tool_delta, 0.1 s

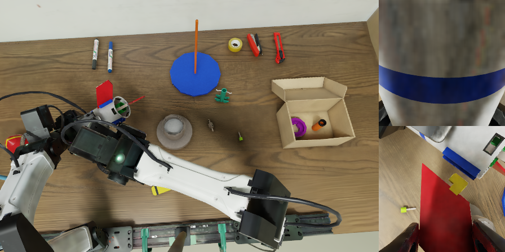R -174 640 195, -21 84 50, 44 -37 82, 44. L -329 736 265, 14 80 59, 47 47 -75, 69. Camera 835, 0 94 34, 100 0 0

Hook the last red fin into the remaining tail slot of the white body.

R497498510502498500456 L499503501500500500460
